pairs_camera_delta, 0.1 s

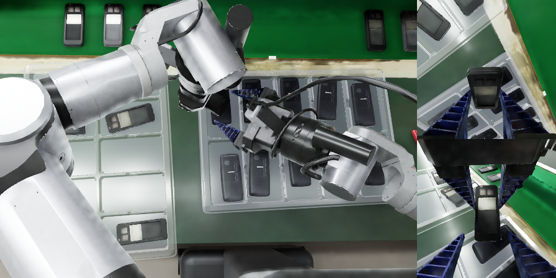R 39 -68 802, -79 -39 48, 49 -87 11, 73. L -12 -101 793, -6 8 99, 49 -86 10, 47. Camera 862, 6 -19 -98

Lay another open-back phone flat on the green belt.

R: position x=-6 y=-3 z=+2 rotation rx=+0.1 ry=-0.1 rz=+0.0 grip=+1 | L: position x=+0 y=+1 z=+0 rotation rx=-0.1 ry=+0.0 rz=+0.0 grip=-11
